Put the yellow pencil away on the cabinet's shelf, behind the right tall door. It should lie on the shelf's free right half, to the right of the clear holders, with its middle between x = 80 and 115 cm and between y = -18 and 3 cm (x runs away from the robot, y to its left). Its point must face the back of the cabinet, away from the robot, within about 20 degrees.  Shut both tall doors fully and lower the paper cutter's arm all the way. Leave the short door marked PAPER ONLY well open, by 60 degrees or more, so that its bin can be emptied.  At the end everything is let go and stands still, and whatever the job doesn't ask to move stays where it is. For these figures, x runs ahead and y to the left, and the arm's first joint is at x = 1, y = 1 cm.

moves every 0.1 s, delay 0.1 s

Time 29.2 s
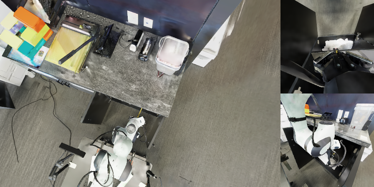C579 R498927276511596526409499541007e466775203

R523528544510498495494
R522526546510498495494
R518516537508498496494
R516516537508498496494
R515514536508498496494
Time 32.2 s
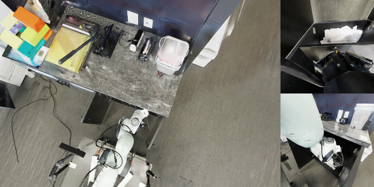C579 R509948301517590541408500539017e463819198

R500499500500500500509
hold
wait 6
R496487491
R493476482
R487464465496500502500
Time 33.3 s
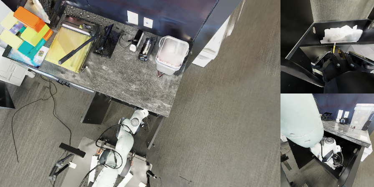C579 R509947301518588543408500539026e464814199

R484455451491501504500
R482446438487502506500
R486455446488502505500
R485452439487503505500
R486450438487504505500
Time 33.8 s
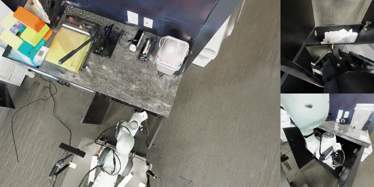C579 R505935291515592537408499538026e467794203

R486445435486505505500
R490436439487506505495
R494448453490506504495
R497443457491506504495
R500438461492507504494
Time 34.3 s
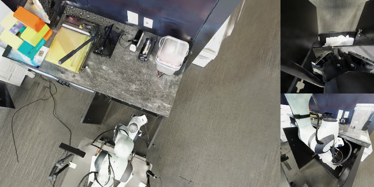C579 R502918277511596527408500540021e467768201

R503430463493507503494
R505421465494508503490
R505416466494508503495
R504415466495508503491
R502416466495508503495
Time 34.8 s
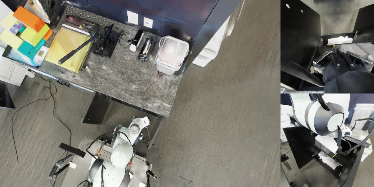C579 R505894270511597521410500544011e465746192

R501418466495508503490
R501420467495508503494
R500443473496507503495
R499466479498506502500
R498486484499505502500
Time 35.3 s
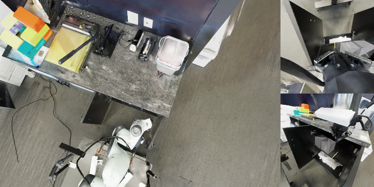C579 R507865263509598516412501548000e459727179

R498499487499505502500
R499502489499505501500
R501500492499504501500
R502499494499504501500
R502497496
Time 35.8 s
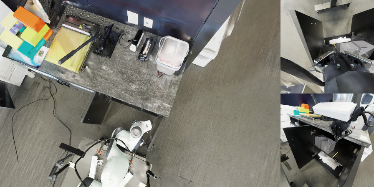C579 R506865261508599515413500550000e458724176

R501497497
R500497499
R499497500
R499497500
R499498500
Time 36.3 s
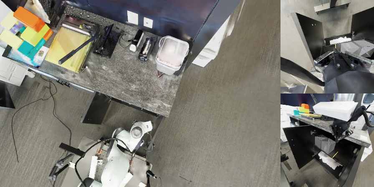C579 R506865260508599514414500552000e459724176

hold
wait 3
R512500491
R525500483498502501500
R530499480
R537498477498502501500
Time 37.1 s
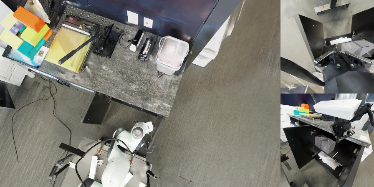C579 R510865256508599512416500554000e460724175

R540497477498501501500
R535497481498501502500
R537497482498501502500
R539497481498501502500
R535498485
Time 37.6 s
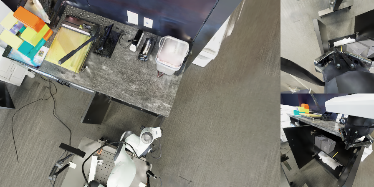C579 R521864248507599509418500557000e463723171

R538499483498500502500
R540501481498501502500
R537502484498501502500
R540503483498501502500
R542505483498501502500
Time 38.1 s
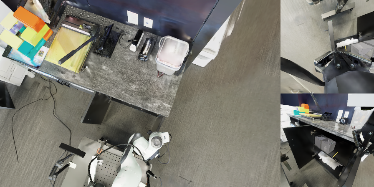C579 R533861239505600506420501560000e467724168

R539507486
R537515488498500502500
R535522490498500503500
R522536499498500503500
R511548507
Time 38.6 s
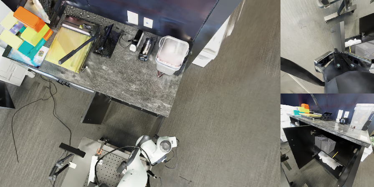C579 R544862230502600502422501562000e471726167

R505545511
R499541515
R496535517
R493524519
R490517519
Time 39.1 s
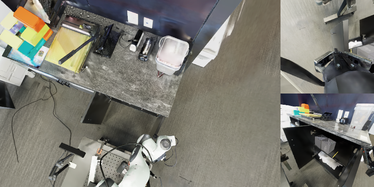C579 R541873231500600500421500561000e475731171

R488512519
R486509517
R478509520503498497500
R469508524505495496500
R473507520504495497500
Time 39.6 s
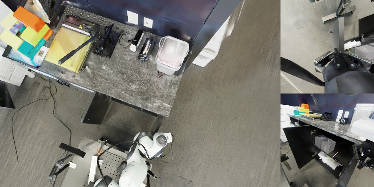C579 R535875237502600502420500560000e473732174

R468505522505494496500
R466502524507492495500
R472500520506493495500
R469500524508491495500
R469499528509490494500
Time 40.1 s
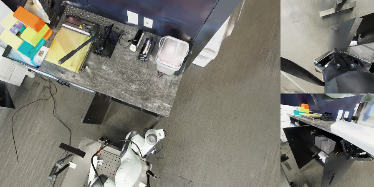C579 R525877245505600509416499554000e470731176

R473499526509490494500
R473499531510489493500
R474499535511488493500
R479499532510489493500
R481501537510489494500
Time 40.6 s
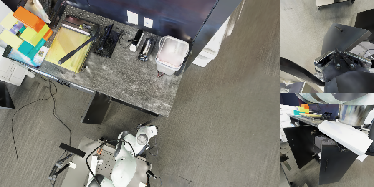C579 R514876256509597521411498546000e467731178

R484503542510489493500
R488505539509490494500
R490516540509490494500
R491526540510491494500
R496541530509493495500
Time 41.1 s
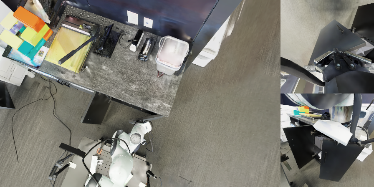C579 R507875268512593534407499537000e467734181

R500553520507494496500
R504559511505495496500
R507561507504496496500
R509560505504496496500
R509556504504496496500
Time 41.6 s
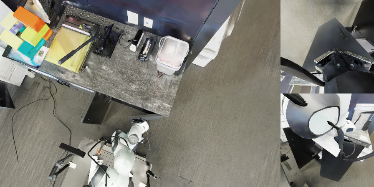C579 R505889270513591539406498535000e471744187

R509546510504497496500
R508537517504497497500
R507527523504496497500
R506521527503496497500
R504518530503496496500
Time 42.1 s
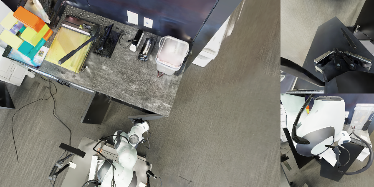C579 R506901271514590541407498536000e475756192

R502518533503496496500
R502519536504497496500
R504521538505497496500
R504520530504498497500
R506519528504499497500
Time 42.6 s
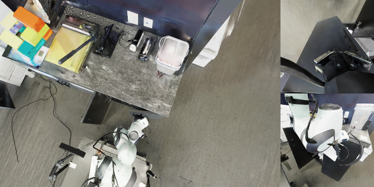C579 R506903281515588545406499533000e474761195

R506518526504499497500
R506517525504499497500
R505516521504500497500
R505515519503500498500
R505514517502500498500
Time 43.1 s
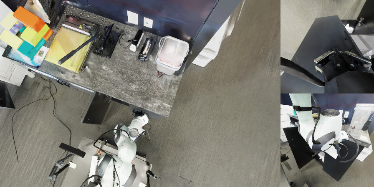C579 R507904288516586548405499533000e473766197

R505513516
R505513516
R505513516
R505513515
R504513512
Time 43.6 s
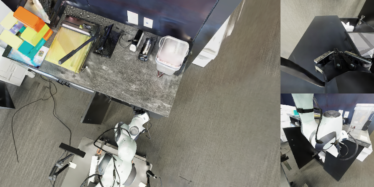C579 R508905292516586549405499533000e473768198

R504513509
R504512508
R504512508
R504512508
R504512508
R504511508
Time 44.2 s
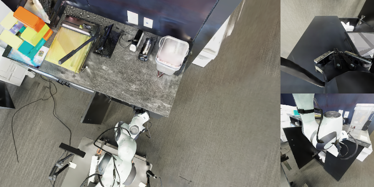C579 R508906293516586548405499533000e473769198

R504508507
R504505508502500498500
R504501508503500498500
R504498508503500498500
R504496507503500498500
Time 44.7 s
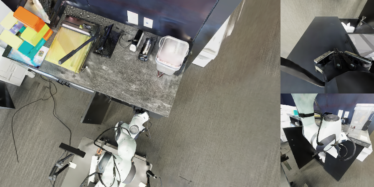C579 R508909293516586548405500532000e472772199

R499491494501500499500
R494486481500499500500
R489481467498499500500
R488481465497499500500
R482476456495498501500
R477472451493498502500
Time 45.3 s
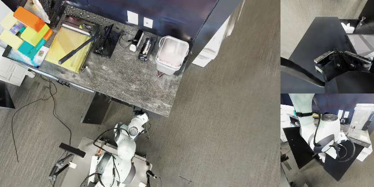C579 R506908290516586548405500532000e472769199

R474470448493498502500
R466466455492497502500
R459464463492496502500
R453463470492496502500
R449464475491496502500
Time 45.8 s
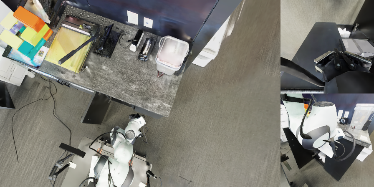C579 R498900281513589544404500529000e468757197

R449465477490497502500
R451465478490497502500
R463471478492498501500
R465472478493498501500
R465473477492498501500
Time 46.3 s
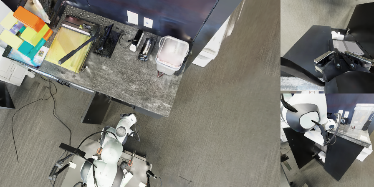C579 R479890281510592538403501524000e455745197

R462472477492497501500
R469475478493498501500
R466472478493498501500
R465472478492498501500
R462470478492497501500
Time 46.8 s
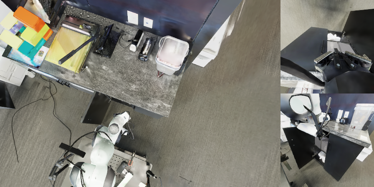C579 R468884281508594533402501520000e446738195

R469474479493498501500
R468473478493498501500
R467473477493498501500
R464472478492498501500
R471476478494498501500
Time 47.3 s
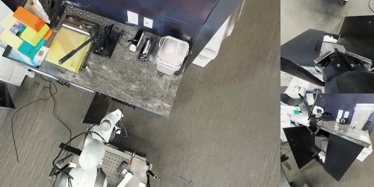C579 R453876282505596526401501516000e436731191

R470474479494498501500
R469474478493497501500
R466472478492497501500
R474476480494498501500
R472476482494497500500
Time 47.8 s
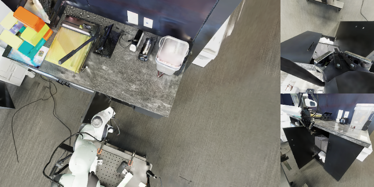C579 R440869281503598521401500513000e430726187

R472477483493497500500
R468476485493496500500
R477480486494497499500
R475482489494497499500
R473486489494496498500
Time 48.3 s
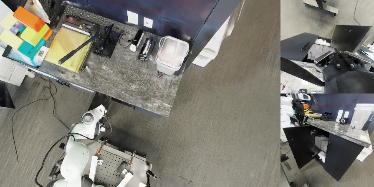C579 R426862281500599516400498510000e426723183

R468487491494496498500
R462490494494496498500
R460493496494496498500
R461496498494495498500
R476500498495496498500
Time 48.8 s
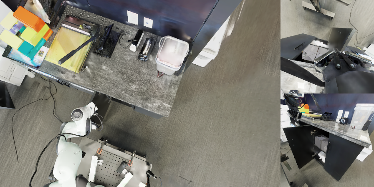C579 R409858282499599510400498506000e421723182

R478506501496497498500
R477511504496497497500
R472513505495497497500
R476512504496497497500
R478511504496497497500
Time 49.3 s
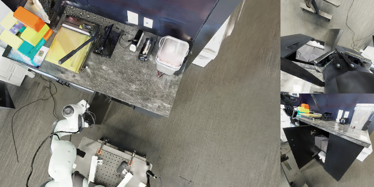C579 R396858284498600506400497503000e417725184

R484510504497497497500
R488509503497497497500
R492507502497498497500
R495507501497498496500
R497506500498498496500
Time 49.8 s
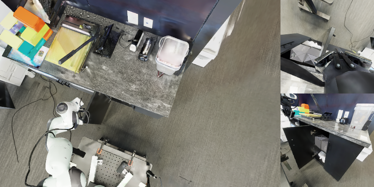C579 R385860286497600504400497500000e413729188

R499505499498498496500
R500505498498499497500
R500505498498499497500
R501505498498499497500
R503505498498499497500
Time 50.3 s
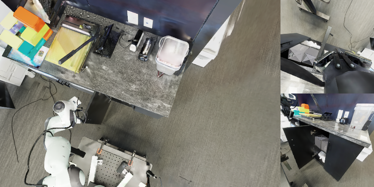C579 R382860287497600503400497499000e412731189

R505505497498499497500
R507504497498499497500
R509504496498499497500
R509504496498499497500
R508503496499499497500
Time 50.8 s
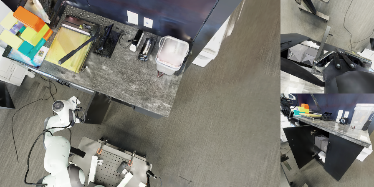C579 R381861287499600502400499499000e411732190

R506502498
R504501499
R502500499
hold
hold
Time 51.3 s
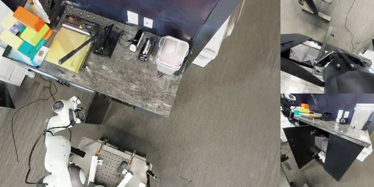C579 R383862287501600502400501498000e412732190

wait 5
R502514498
R504529497
R504531498
R505538499
R507540500
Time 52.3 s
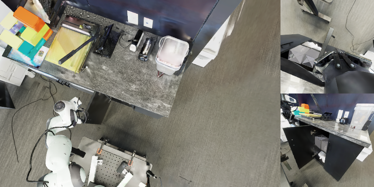C579 R384867285501600500400501498000e412734192

R511530498
R516518496
R519507494
R520500493
R524496492
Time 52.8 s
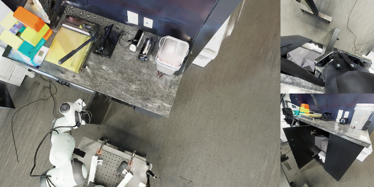C579 R388877284501600500400501500000e412738195

R527494490502498501500
R537493490504498501500
R546492491506499501500
R541491491505499501500
R545491492506499501500
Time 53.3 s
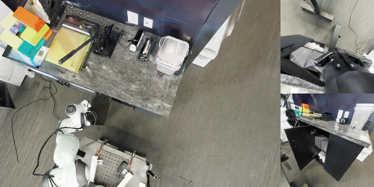C579 R398879284500600503400500500000e416737195

R547491495507500500500
R538491496507500500500
R541491500508502500500
R545491504509503500500
R540491504508503500500
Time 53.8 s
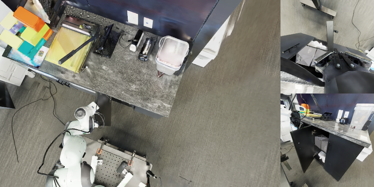C579 R411879284500599511400499503000e422735194

R544491508509505500500
R547490512511507501500
R542490512510506501500
R543492517512508502500
R543493522514509502500
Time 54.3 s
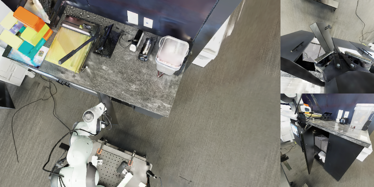C579 R425878289500598521401498511000e428735195

R536495520513508502500
R536498525515509503500
R536500529517510504500
R531501527516509503500
R525516521514509503500
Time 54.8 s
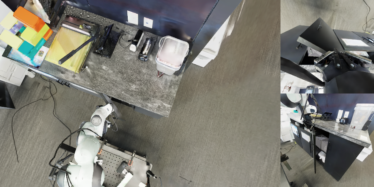C579 R437876298499592539403490522000e434738197

R519531516511511504500
R512530511508509503500
R506538507506509503500
R503541505506510504500
R502542504505510504500
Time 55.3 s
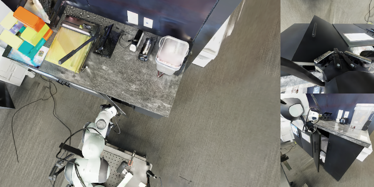C579 R440885300499589546406484529000e439746202

R504545504505510504500
R507547505505511504500
R513536511505509502500
R518526516505506501500
R522515519504504500500
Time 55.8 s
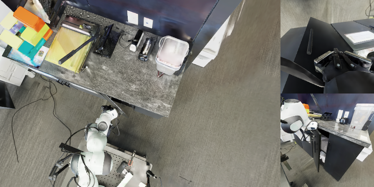C579 R439902300499587549410478537000e441760208

R524509521504503499500
R525507523505502499500
R527508526506501498500
R526509527507500498500
R525509526507499497500
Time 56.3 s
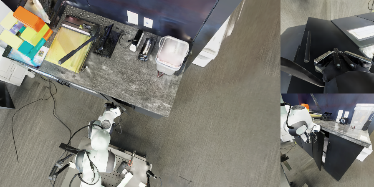C579 R445904307499585553412475540000e444767209

R522509523507499497500
R518507518506499497500
R514505516505499497500
R512503514504498497500
R510502513503498497500
